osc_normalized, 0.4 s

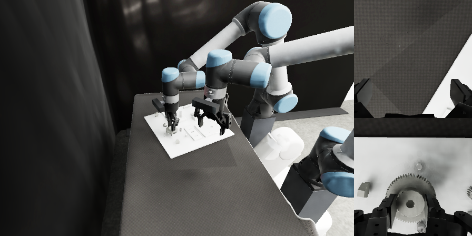R 581 -102 73, 0 0 -100, 32 -95 0, 31. L 449 119 207, 0 0 -100, 71 -70 0, 85. Camera 672 709 696, -12 -81 -57, -99 15 -1

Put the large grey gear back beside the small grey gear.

[0.454, -0.628, -0.021, 0.000, 0.000, 0.000, 0.99, 0.000, 0.000, 0.000, 0.000, 0.000, 0.000, -1.00]
